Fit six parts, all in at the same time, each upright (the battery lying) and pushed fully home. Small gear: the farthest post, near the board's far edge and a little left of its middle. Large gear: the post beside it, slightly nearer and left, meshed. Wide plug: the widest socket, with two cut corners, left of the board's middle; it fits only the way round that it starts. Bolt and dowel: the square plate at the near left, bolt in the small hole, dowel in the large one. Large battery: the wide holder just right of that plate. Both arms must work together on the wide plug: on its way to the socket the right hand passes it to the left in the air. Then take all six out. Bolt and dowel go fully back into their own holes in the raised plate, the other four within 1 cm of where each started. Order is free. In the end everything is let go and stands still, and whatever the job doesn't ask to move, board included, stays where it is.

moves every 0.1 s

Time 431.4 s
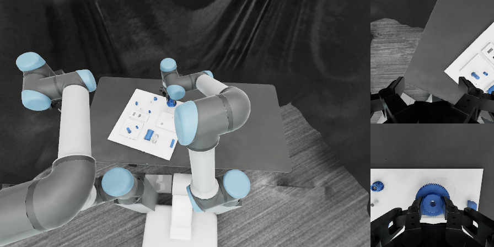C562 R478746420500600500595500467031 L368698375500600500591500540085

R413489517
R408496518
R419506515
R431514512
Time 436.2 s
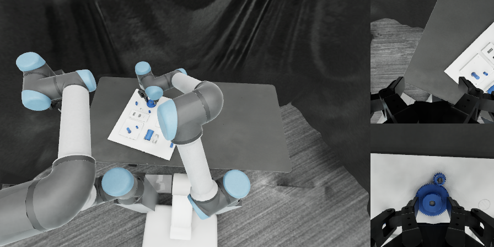C562 R448757424500600500596500471047 L368698375500600500591500540085

R499487502
R503475500501500500500
R507464498503500499500
R524466487509501497478
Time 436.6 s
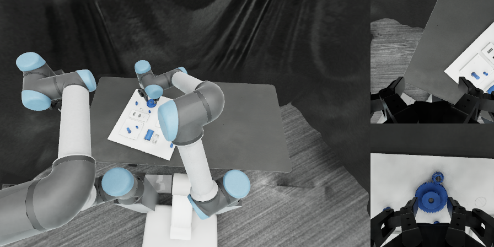C562 R448753424500600501596500472048 L368698375500600500591500540085

R540471477515501495478
R558480466521501493478
R572487458526501492490
R580491452529502491487
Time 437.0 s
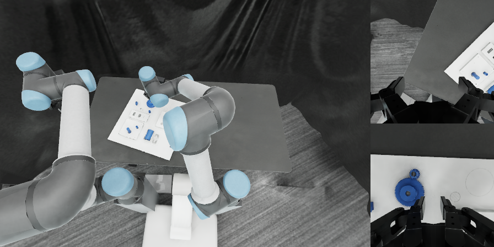C562 R461749417505599515596499471026 L368698375500600500591500540085

R585494449530502490500
R585495448530502490500
R584495448530502490500
R575499454527502491500
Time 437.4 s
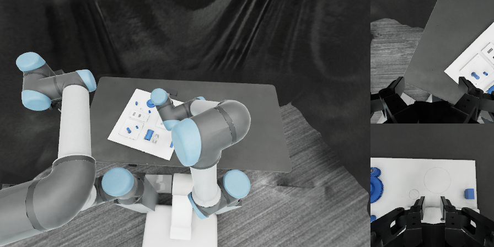C562 R481749406513591539595500470026 L368698375500600500591500540085

R565503460523501492500
R547507471517501494500
R531510481511501496500
R518508490507501498500
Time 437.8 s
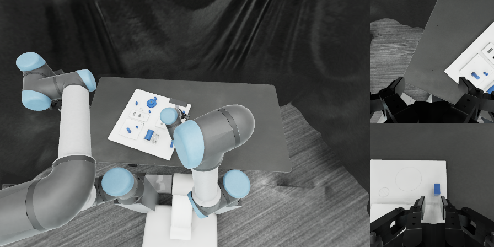C562 R494750399517584552595500469026 L368698375500600500591500540085

R509506495504500499500
R504503498
hold
hold
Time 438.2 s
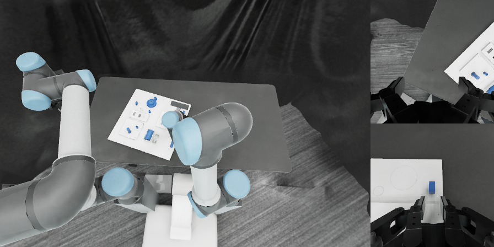C562 R496752397518582554595500469026 L368698375500600500591500540085

hold
hold
hold
hold
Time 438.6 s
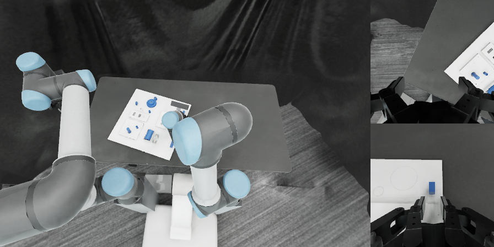C562 R496752398518582555595500469026 L368698375500600500591500540085

hold
R502505505
R503511509
R504515513
R504518515
R503514512
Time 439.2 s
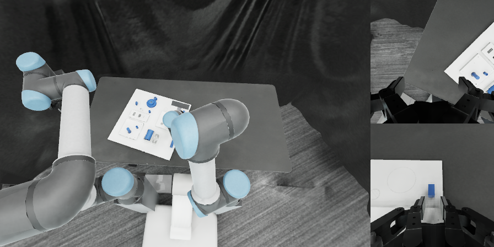C562 R497755400518582555595500469026 L368698375500600500591500540085

R501510509
R500506505
R499503503
R499501502500500500474
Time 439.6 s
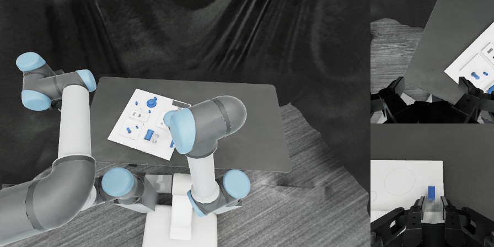C562 R497757401518582555595500469026 L368698375500600500591500540085

R499500501500500500474
R499500501500500500474
hold
R499500500500500500483
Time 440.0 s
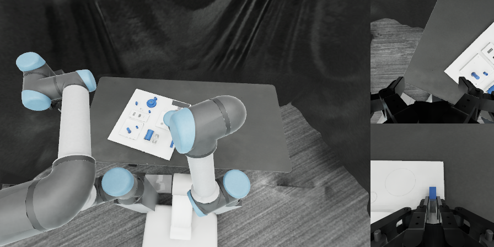C562 R497757402518582555595500469011 L368698375500600500591500540085

R500500500500500500489
R500500499500500500489
R500500499500500500489
R500493499 L505502503499498499500
R500486499 L510505505498497499500
R498469499500498500490 L526513512496494498500
R496454500 L539520518493491497500
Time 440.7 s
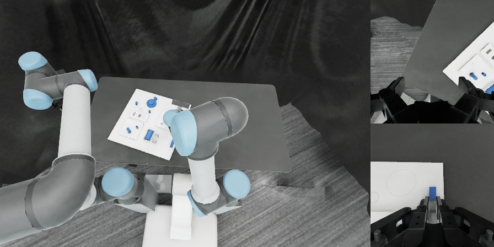C562 R497754402518582554595500469011 L370699376501600499590500543085

R485451501500490500490 L556529525491488495500
R474452502500482501490 L569536529488485494500
R457465503500470501490 L578541532487483493500
R442476504500460501490 L583543534486482492500
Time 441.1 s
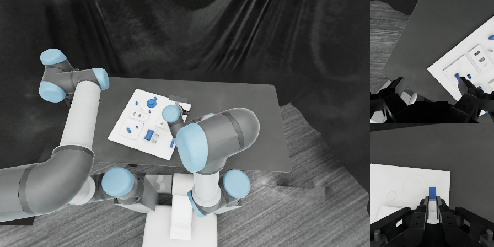C562 R493745402513582555598500478011 L383705383505600492586499551085

R431486504501452500490 L586545535486482492500
R423492504501447500490 L587545536486481491500
R419495504502445500490 L588545536487481491500
R418497504502444500490 L588544537487481490500
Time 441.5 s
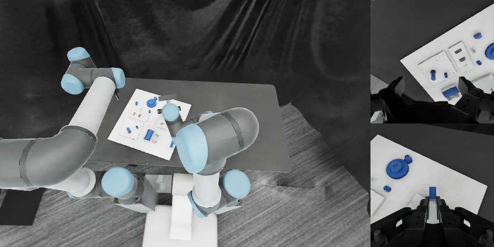C562 R474742402487583555597500523011 L405717393516597482576500566085

R419498504501445501490 L585543536488482490500
R421499503501446501490 L583541536489482490500
R430499503501452501490 L573536532491485491500
R438499502501457501490 L565532528492486492500
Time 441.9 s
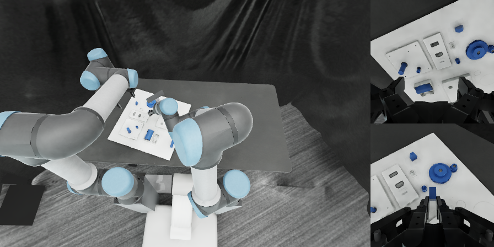C562 R455742402464582544578500563011 L424727402527593477565500576085

R453499501501467500490 L550524521494490494500
R465499501501475500490 L537518516496492495500
R478500501501484500490 L524511511497495497500
R487500500500491500490 L514507507498497498500
